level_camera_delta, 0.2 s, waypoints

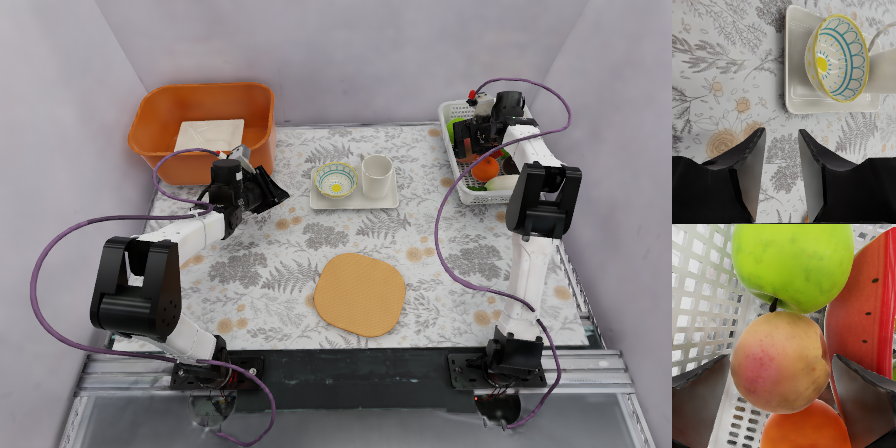R 371 800 736, -21 73 65, 95 1 30, 83. L -162 744 537, 38 54 75, 81 -59 1, 28. Camera 852, -2 86 52, 100 2 0

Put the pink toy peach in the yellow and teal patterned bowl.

R499500503500499500495 L500500500500500500501
